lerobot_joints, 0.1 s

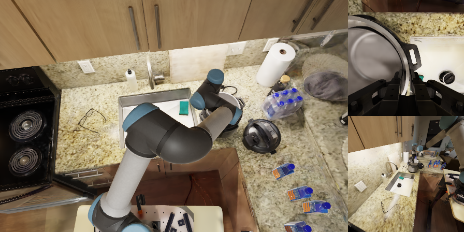R joints -217 -47 83 -126 -90 134, 641 -320 411, -1 1 -100, -15 99 1, 11. Camera 39 -131 1501, 45 0 -89, -1 -100 0
{"j1.pos": -217.4, "j2.pos": -47.0, "j3.pos": 83.4, "j4.pos": -125.8, "j5.pos": -89.9, "j6.pos": 134.2, "grip.pos": 13}

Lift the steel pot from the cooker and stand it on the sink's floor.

{"j1.pos": -217.4, "j2.pos": -49.0, "j3.pos": 82.5, "j4.pos": -123.5, "j5.pos": -89.8, "j6.pos": 134.2, "grip.pos": 0}
